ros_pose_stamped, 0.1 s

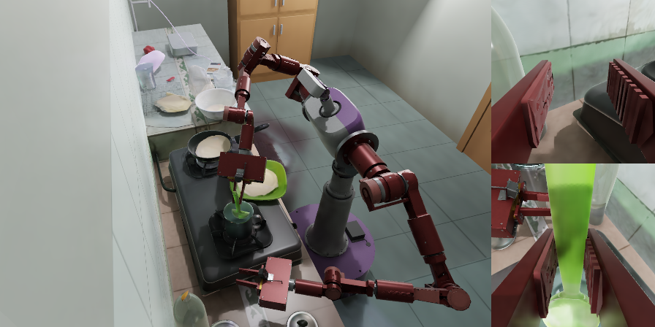R 500 265 375, 33 68 -66, 90 -44 -1, 16. L 537 456 212, 89 -46 -6, -46 -89 -4, 34. Camera 676 1029 1237, -19 -72 -66, -97 26 0
right_pose: {position: {x: 0.5005, y: 0.2646, z: 0.3754}, orientation: {x: -0.773, y: -0.480, z: -0.350, w: 0.222}}
right_gripper: {position: 0.0155}
left_pose: {position: {x: 0.5370, y: 0.4560, z: 0.2122}, orientation: {x: 0.705, y: -0.188, z: 0.668, w: 0.148}}
left_gripper: {position: 0.0337}

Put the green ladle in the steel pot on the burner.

right_pose: {position: {x: 0.5017, y: 0.2651, z: 0.3426}, orientation: {x: -0.783, y: -0.484, z: -0.330, w: 0.210}}
right_gripper: {position: 0.0000}
left_pose: {position: {x: 0.5371, y: 0.4560, z: 0.2122}, orientation: {x: 0.704, y: -0.188, z: 0.668, w: 0.148}}
left_gripper: {position: 0.0340}
